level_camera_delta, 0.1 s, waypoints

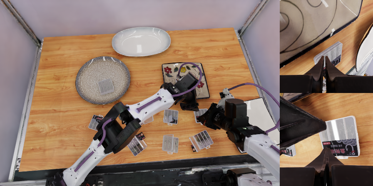R 276 766 216, -26 78 58, 89 42 -17, 0. L 265 773 266, 65 75 12, 76 -65 -2, 0. Camera 795, 0 91 40, 100 0 0

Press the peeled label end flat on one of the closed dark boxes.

R500503502500502500501 L494513497498500505500
